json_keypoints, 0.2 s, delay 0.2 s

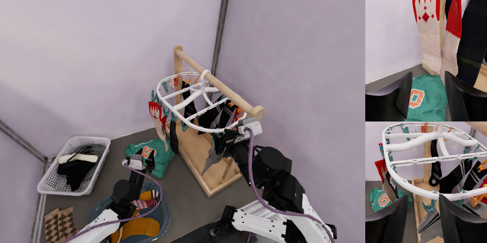R 209 -294 487, 100 -4 7, -4 -100 0, 42. L 356 -40 306, 83 -50 24, -52 -86 -2, 47. Camera -59 -41 916, 63 -26 -73, -38 -92 0
{"right": {"points": [89.7, -288.9, 479.6, 210.6, -262.9, 487.3, 208.1, -324.5, 487.6]}, "left": {"points": [256.1, 20.6, 277.3, 338.3, -68.5, 305.9, 372.7, -11.3, 307.0]}}

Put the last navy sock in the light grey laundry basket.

{"right": {"points": [89.7, -288.9, 479.5, 210.6, -262.8, 487.2, 208.1, -324.7, 487.4]}, "left": {"points": [250.9, -32.0, 274.5, 327.0, -120.9, 319.2, 364.5, -59.5, 319.6]}}
